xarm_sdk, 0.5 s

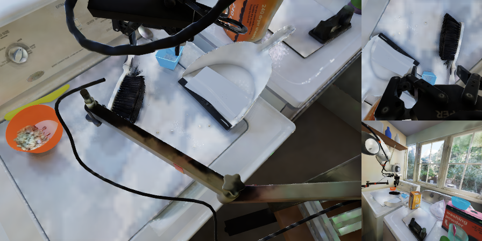R 516 -410 174, 3 0 -100, 90 -43 3, 84. Camera 566 -62 533, -13 -44 -89, -96 28 0
arm.set_servo_cartesian([515.5, -410.3, 173.8, 178.3, -0.5, 64.8])
arm.set_gripper_position(844)

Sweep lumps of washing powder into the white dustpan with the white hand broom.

arm.set_servo_cartesian([528.4, -416.2, 173.1, 180.1, -0.1, 63.0])
arm.set_gripper_position(850)
